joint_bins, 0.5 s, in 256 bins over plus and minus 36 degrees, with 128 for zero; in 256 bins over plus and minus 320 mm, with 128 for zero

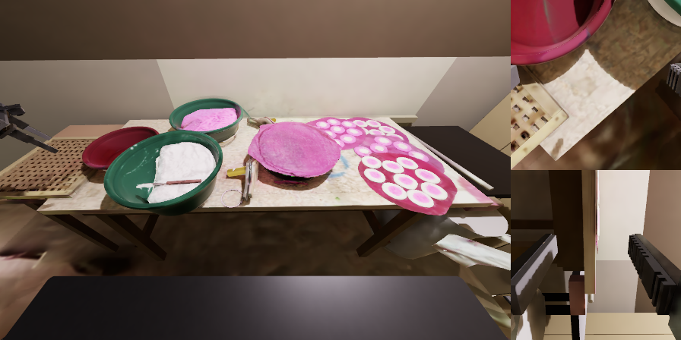R joints 30 -51 -57 -58 8 -79 -44, 205 -684 -3, 100 8 0, 0 0 100, 45. L joints -166 -45 104 -66 -57 124 38, 551 624 243, 26 -22 -94, -65 -76 0, 92. Torso joints 519. Base. Head 0 45. Camera 143 -1 537, 70 0 -71, 0 -100 0

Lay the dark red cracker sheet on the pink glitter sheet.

128 128 128 128 128 128 128 126 128 128 128 128 128 128 128 255 128 138 128 128 128 128
